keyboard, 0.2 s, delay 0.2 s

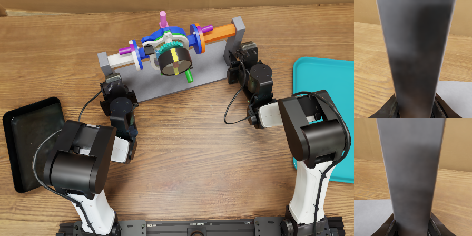R 160 820 499, -27 23 94, 96 0 28, 26. L -211 816 395, -32 25 91, 94 1 33, 26. Camera 908, -2 94 33, 100 2 0

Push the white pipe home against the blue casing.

R> a4 f1 s2 x14 L> a4 f1 s4 x14
